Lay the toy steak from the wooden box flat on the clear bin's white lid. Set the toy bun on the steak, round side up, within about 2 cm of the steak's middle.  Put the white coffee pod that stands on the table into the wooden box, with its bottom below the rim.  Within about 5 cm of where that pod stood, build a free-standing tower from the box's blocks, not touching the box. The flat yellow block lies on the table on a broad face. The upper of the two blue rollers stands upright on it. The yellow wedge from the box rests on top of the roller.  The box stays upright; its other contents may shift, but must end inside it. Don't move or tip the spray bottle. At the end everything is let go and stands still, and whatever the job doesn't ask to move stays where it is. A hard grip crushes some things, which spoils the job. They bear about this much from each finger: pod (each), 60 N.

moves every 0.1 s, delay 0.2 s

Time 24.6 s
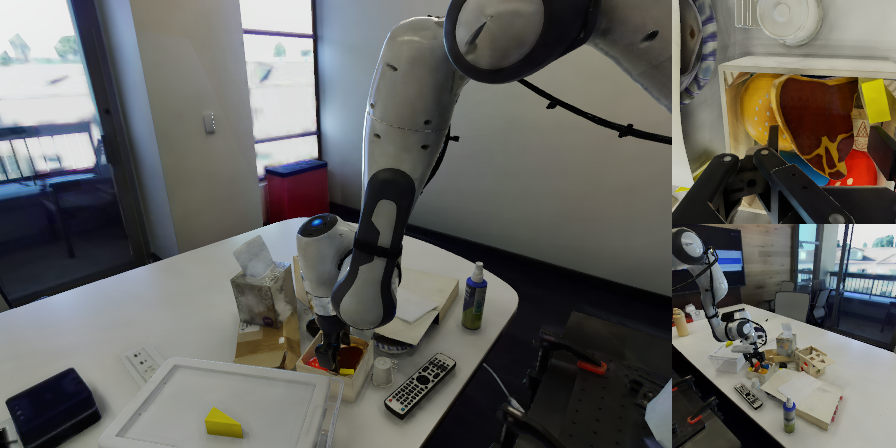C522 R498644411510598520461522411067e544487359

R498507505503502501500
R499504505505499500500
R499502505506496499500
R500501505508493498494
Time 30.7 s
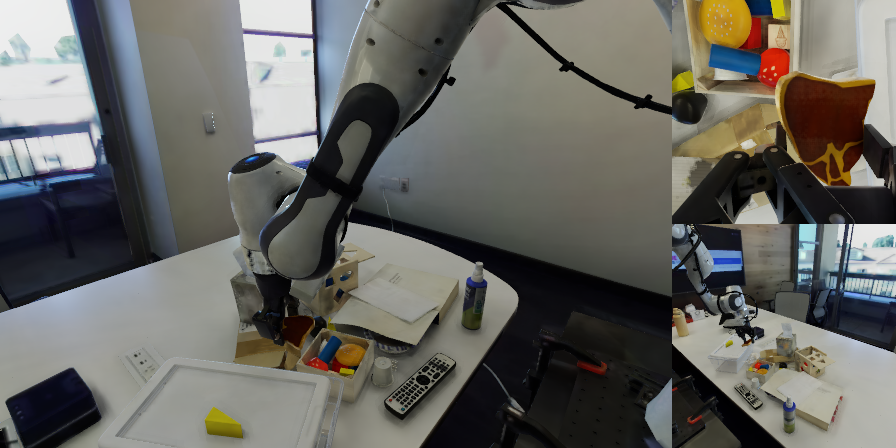C522 R471614396505598517461518410057e549474348

R461512488494506501490
R459513487494506501490
R457513485493507501490
R452513482493507502490
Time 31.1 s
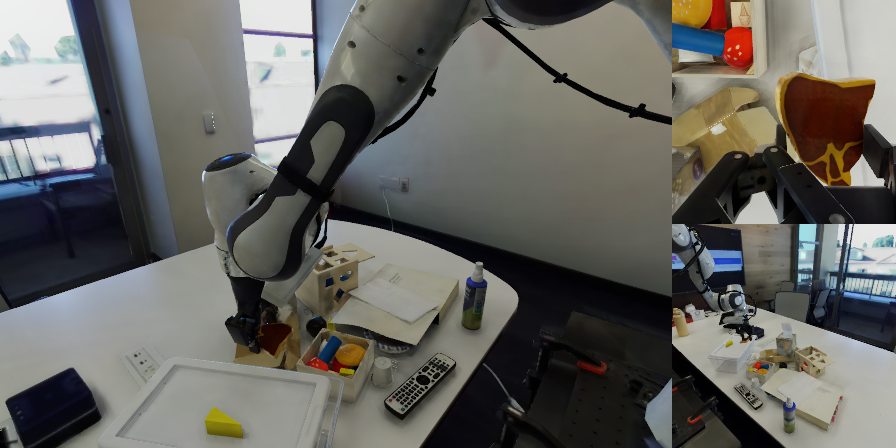C522 R461615391504599512459513410057e546478349

R460512485494507501490
R459513484494507501490
R457514483493508501490
R452514480492508502490
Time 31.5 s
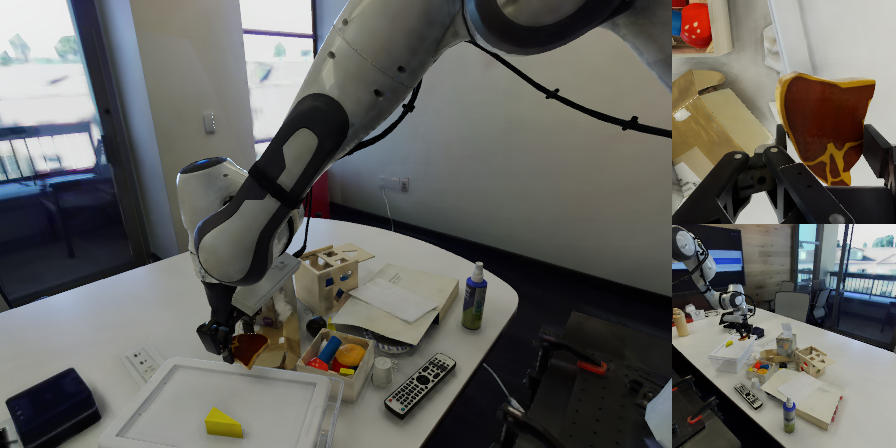C522 R451616386502600507456507410057e543484349

R460513484494508501490
R462518486494507501490
R466521487494507501490
R467522487494507501490
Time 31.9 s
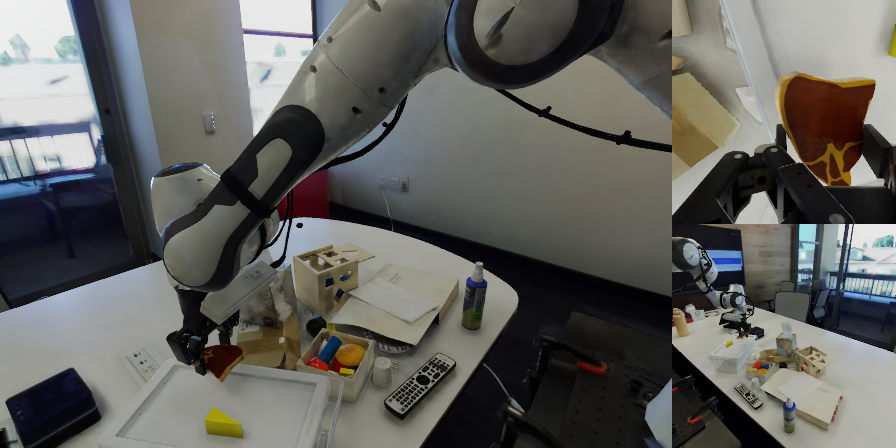C522 R440618380500600502453502412057e539491349

R471522488495507500490
R474520490495506500490
R481515493496505500490
R486514495497505500490
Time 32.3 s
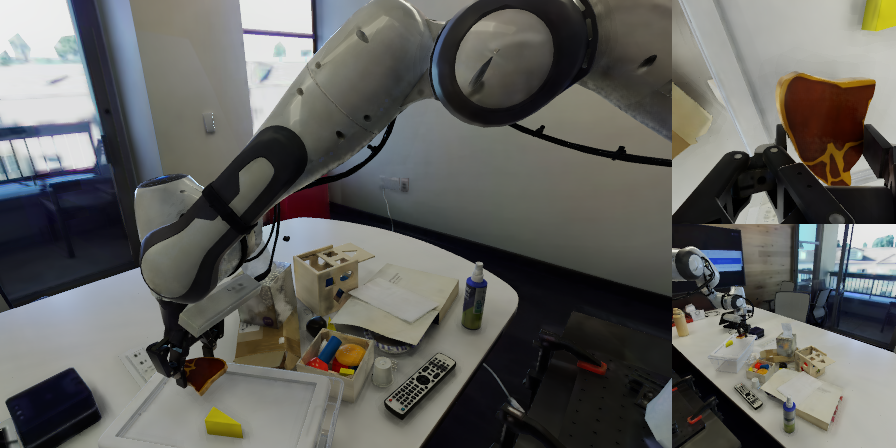C522 R433622377498600499451498413057e536499350

R491514496497505499490
R494515496497504499490
R495516496498504499490
R495514496498504499490
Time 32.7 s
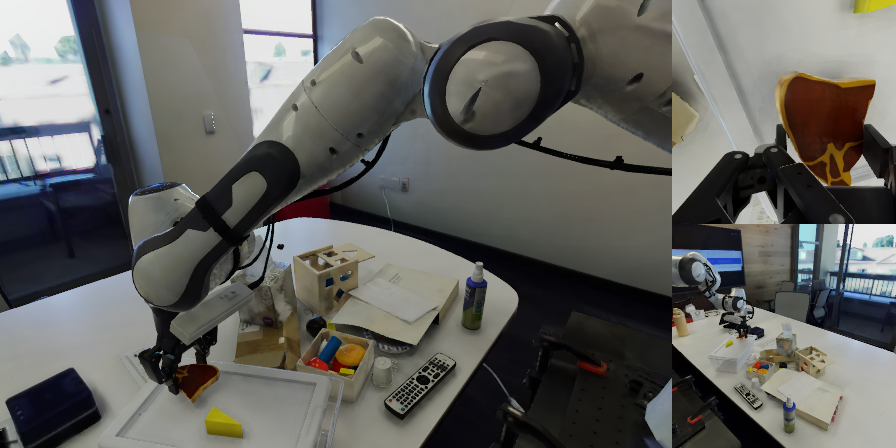C522 R430624377497600498450497413057e535504350

R495513496498504499490
R495512496498504499490
R495511496498504499490
R495511496498504499490
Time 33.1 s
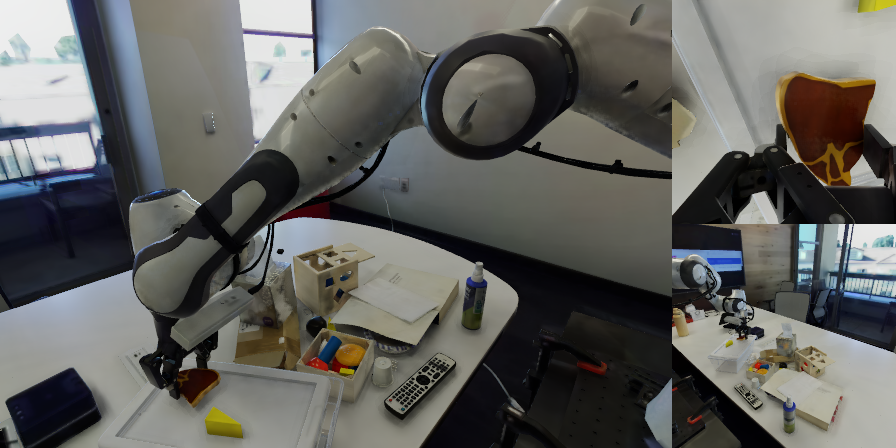C522 R430627377498600498450497414057e535506350

R496510496498504499490
R496509496498504499490
R496508496498504499490
R496507496498504499490
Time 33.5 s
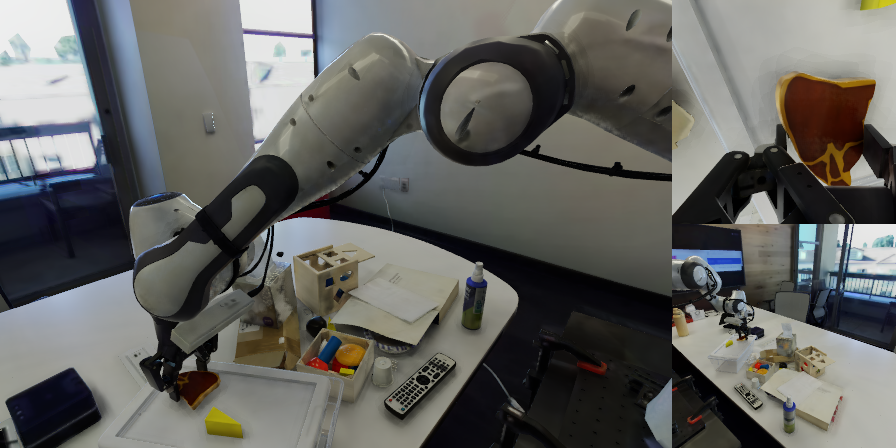C522 R430628377498600498450497414057e534507350

R496507496498504499490
R497507496498504499490
R497506497498503499515
R497504498499502500516
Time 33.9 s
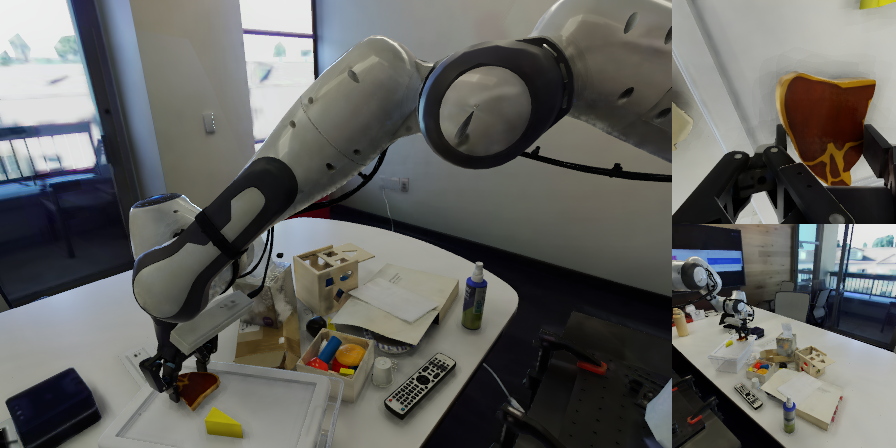C522 R430629376498600497449497414057e534508350

R498502499499501500516
R499501499500501500508
hold
hold
